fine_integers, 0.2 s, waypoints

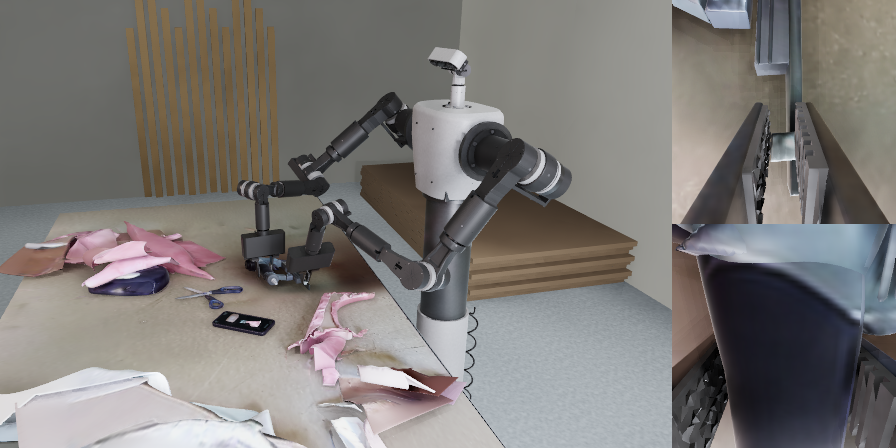R 583 -217 20, 1 1 -100, -100 -7 -1, 40. L 483 -71 46, 3 -47 -88, -100 -6 -1, 12. Camera 985 1618 874, -32 -88 -34, -94 34 0
58331,-21734,2012,-22857,21345,41,3990,48267,-7104,4558,20112,-18993,5102,1163

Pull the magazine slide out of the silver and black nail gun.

58325,-21952,2026,-22910,21356,-8,0,48267,-6503,4560,20135,-18953,5059,0
